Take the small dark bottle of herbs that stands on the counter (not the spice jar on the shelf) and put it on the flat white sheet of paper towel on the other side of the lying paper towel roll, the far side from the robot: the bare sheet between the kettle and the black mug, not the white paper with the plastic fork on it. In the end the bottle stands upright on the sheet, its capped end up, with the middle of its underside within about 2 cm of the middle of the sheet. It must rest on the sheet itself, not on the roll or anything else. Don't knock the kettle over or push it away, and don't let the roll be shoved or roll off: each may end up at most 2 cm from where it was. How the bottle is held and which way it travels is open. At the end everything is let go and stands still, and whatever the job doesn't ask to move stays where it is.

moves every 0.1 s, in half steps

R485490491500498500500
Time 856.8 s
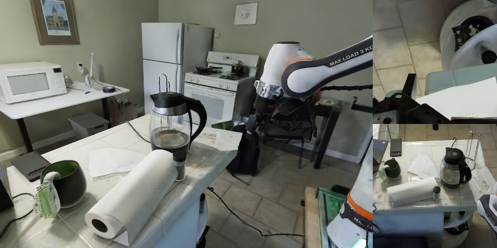C524 R570591425491599511428501431087e664490346

R471480482501496502500
R448466470502490503500
R429454459502488506500
R432456459501488504500
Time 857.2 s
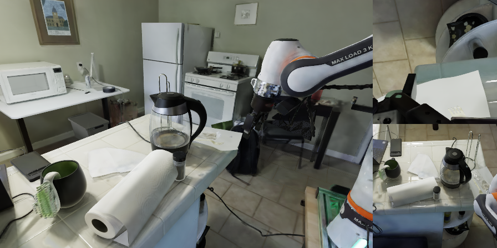C524 R564588421489599512432501427087e664490346

R427458456499488506500
R424462453499486506500
R422464452498484504500
R415468450499482506500
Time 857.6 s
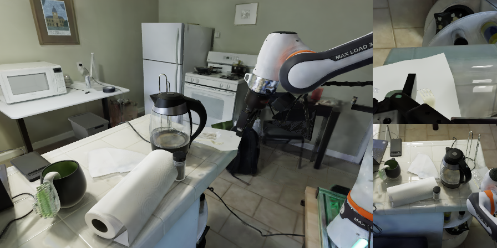C524 R554583415485598513438501421087e664489348

R411472448499480506500
R410476451499478506500
R405480450501476507500
R402482453502474509500
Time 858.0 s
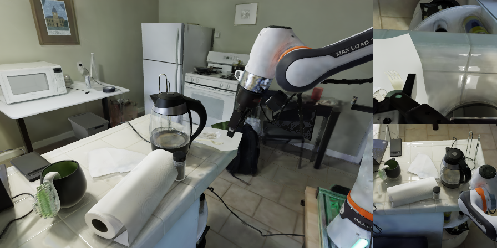C524 R543580407481597513447500416087e661488350

R405486453502474509500
R403488451502474509500
R400490451500474510500
R403490451500474510500
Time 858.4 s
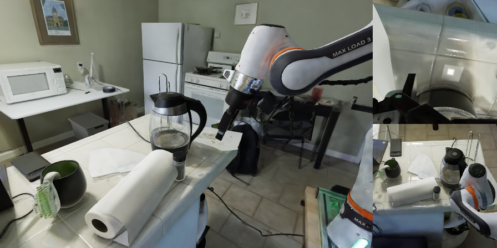C524 R531579400475596512457500410087e656487353

R402492453501474507500
R400494451501474507500
R400494451501476507500
R407498453501480507500
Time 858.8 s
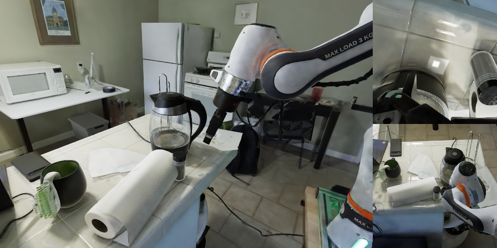C524 R520579393471595511467501405087e649486356

R418498460499484506500
R430498469498486504500
R440496476500488503500
R450496481500490503500
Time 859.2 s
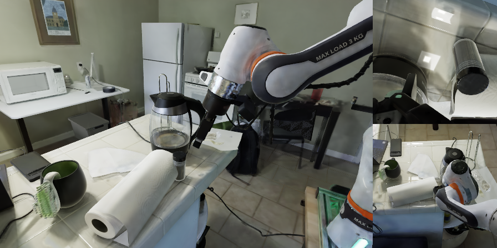C524 R512579388469595509473500404087e643485358

R456496483500492503500
R460496485500492503500
R464494487500494503500
R466494489500494503500
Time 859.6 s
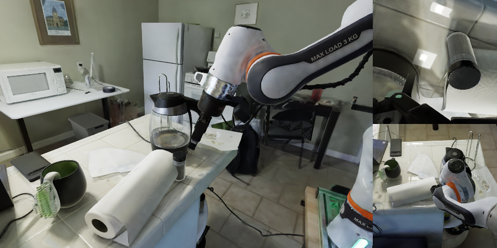C524 R508579386468594508474500403087e640485359

R466494489501494504500
R467494488501494504500
R473496491
R478496495
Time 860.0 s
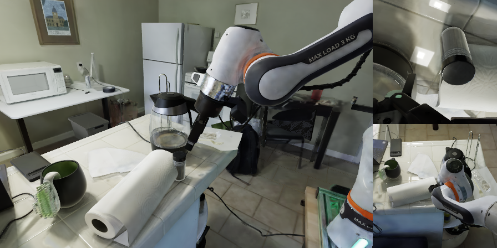C524 R506579385467594508476500403087e639485359

R483494498
R484494500
R484492500
R486494498
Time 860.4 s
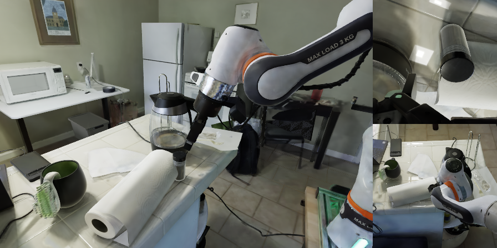C524 R504579385467594508476500403087e638486359

R490498500
R494500499
hold
hold
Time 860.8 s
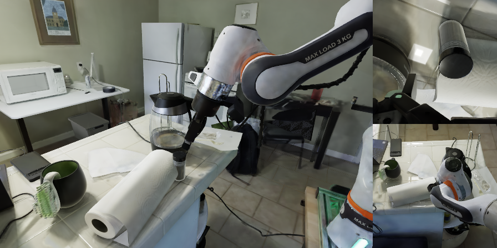C524 R503579385466594507477500403087e637486360

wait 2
R497516500
R494532499
R487558500500500497500
R484574502
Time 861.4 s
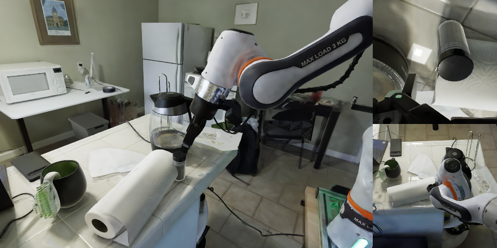C524 R502582384466594507479500402087e634486361

R484570502
R485564504
R490552503
R491542505500506500500
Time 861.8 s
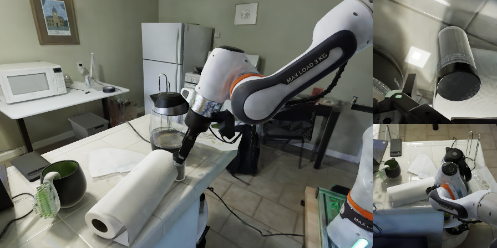C524 R499592385467594507480500402087e628487363

R494534505500506500500
R497526505500506500500
R497522505500506500500
R497520505500506500500
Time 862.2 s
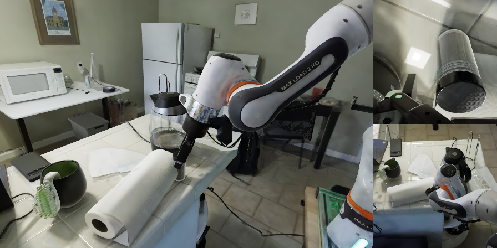C524 R498596385468594507480501402087e625488365

R497520505500506500500
R497520505498506501500
R497516505498506501500
R499510506498508501460
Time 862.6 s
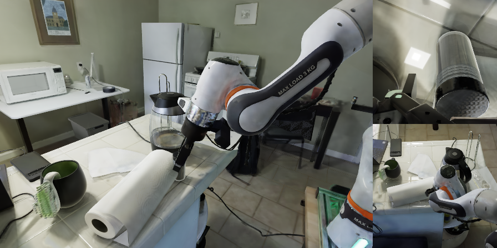C524 R497599385467594507480500402085e623488365

R502504506500508500460
R502500506500506500460
R502500506500506500460
R502500506500506500460
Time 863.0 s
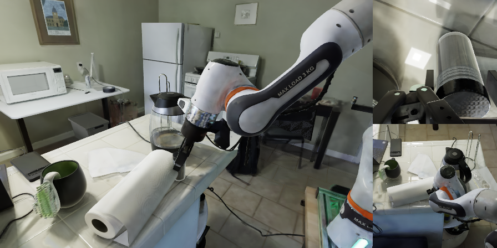C524 R497599385467594507479501402050e622488365

R502500506500506500460
R502500503500504500460
R502500503500502500460
R501500502500500500460
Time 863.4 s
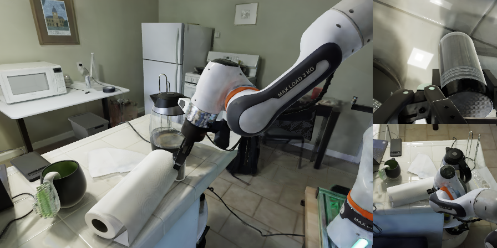C524 R497599385467594508477500403043e623488365

R503500500500500500460
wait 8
R510480497
R518460496
R525422493500504500490
R533390490500508500490
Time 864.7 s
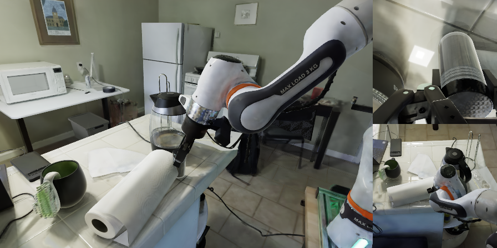C524 R497595386467594509476501403043e625487364

R519362488499518498490
R499344488497528500490
R467366493496530498490
R441398503498532497490
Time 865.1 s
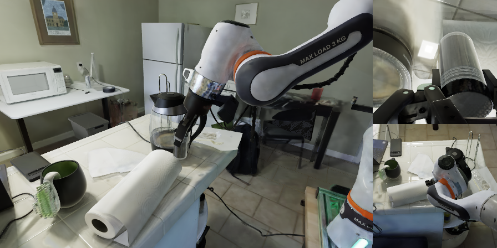C524 R497575384466593513465500406043e632486361

R423430512498530497490
R434464513498522494490
R422484518496522495490
R413494522495524494490
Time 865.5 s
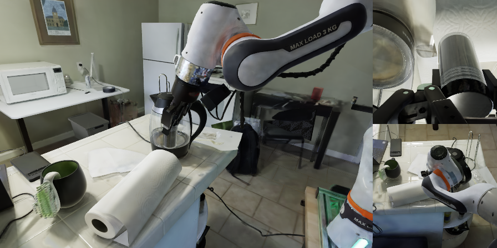C524 R488568386467593517454500411043e626487363

R400496525496528495490
R418496519498522494490
R412502518498522494490
R409504520498524494490
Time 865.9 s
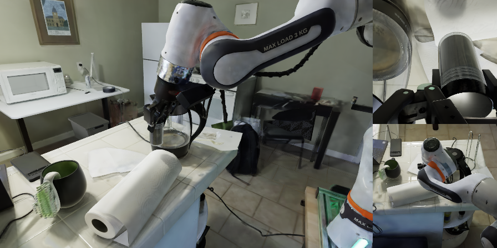C524 R477568389470593520444500417043e615491367

R399506521496526495490
R417506514498520497490
R416508516499518496490
R421508516499518496490
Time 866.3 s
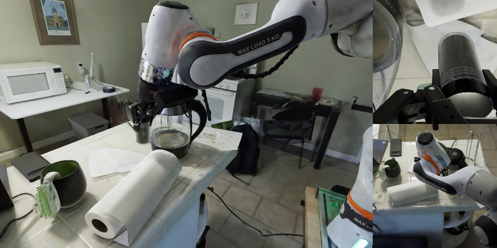C524 R467569392471593522436499423043e604496371

R424504517499516496490
R428504516499514496490
R443504512501512494490
R452502510501510494490
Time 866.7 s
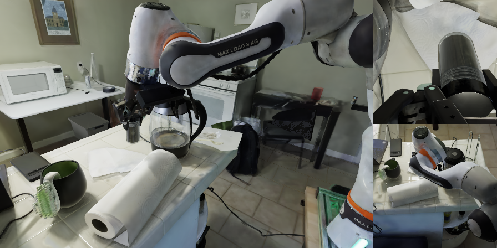C524 R458570395473594523431498427043e596501373

R458500508501508494490
R464498506502506496490
R468498505502506496490
R471498505503504495490
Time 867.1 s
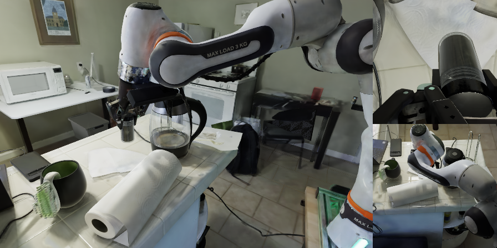C524 R454570396473594523430498429043e591505374

R472500504503504495490
R474500503503504495490
R478500502502504496490
R484500500501504494490
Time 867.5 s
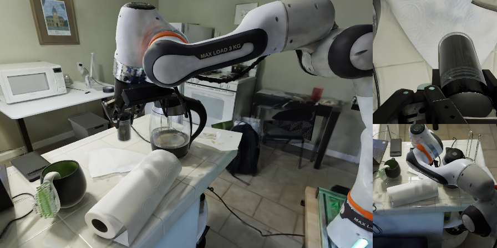C524 R451570397474594524429498430043e588508374

R490500497501502494490
R495500497502502493490
R496500495
R496500495
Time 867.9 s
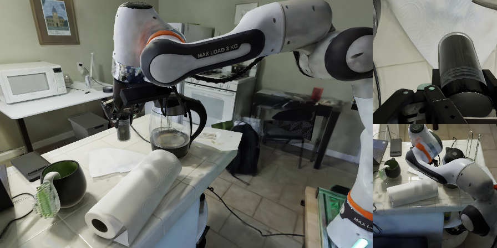C524 R451570397475594524428499431043e587509374

R495500494
R495500497
hold
hold
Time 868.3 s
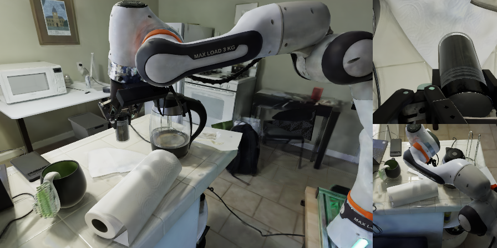C524 R450570396477594525428501431043e585511373

R501500504
hold
hold
hold
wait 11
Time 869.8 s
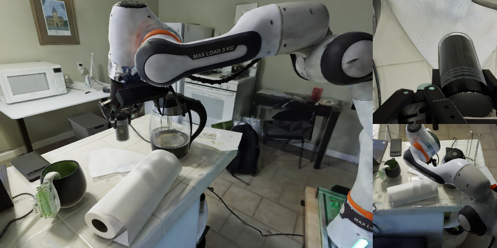C524 R450570397477594525428501431043e585511373

hold
R493514511
R483526521
R470550533
R457570542
R450564537
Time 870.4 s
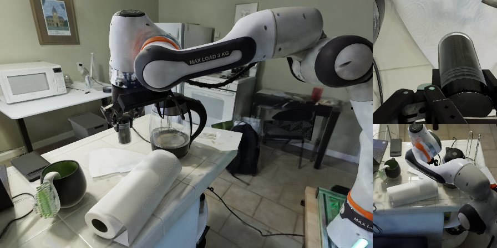C524 R449576401479595525428502431043e583513375

R443570535499500508490
R442568530499500508490
R448566528501500507490
R455550523501500507490
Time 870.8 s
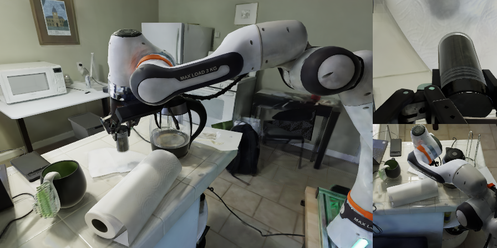C524 R446587404479595523427501431043e579519377

R460542517503498508490
R464536513503498508490
R467532510503498508490
R470528511503500508490
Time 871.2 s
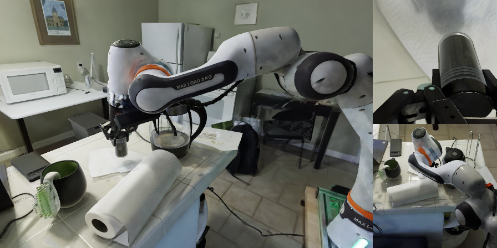C524 R444592405478595523428500431043e577522378

R473526511503500508490
R476520511504500505490
R477520510504500505490
R476520509504500505490
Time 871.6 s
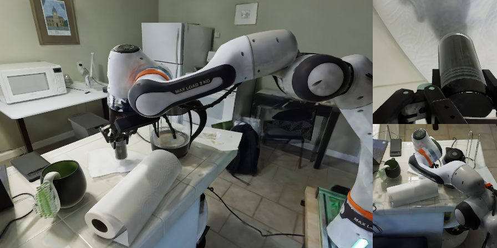C524 R443595405479595523428500431043e576523378

R476522509505500506490
R476518509503500508490
R476514509503500508490
R479510509505500506490
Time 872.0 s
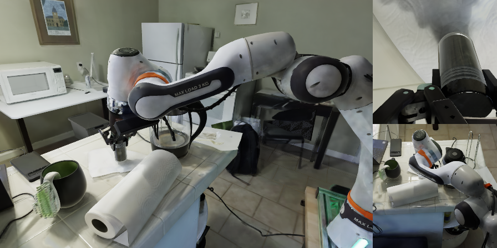C524 R443597406478595522428500431043e576524378

R481506508505500506490
R481506508505500506490
R481506508505500506490
R485506507
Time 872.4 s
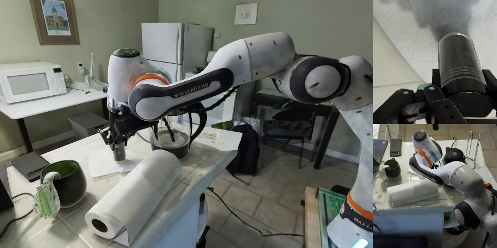C524 R442597406476594523428499430043e576524378

R490504503
R493502501
R496498498
R497496500
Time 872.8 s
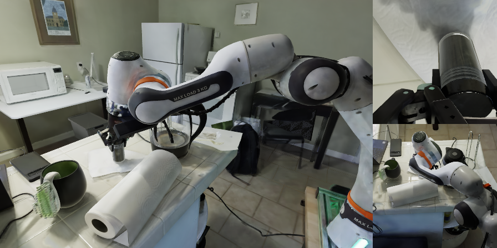C524 R441598406476594524429499430043e575525378

R498496501
hold
hold
hold
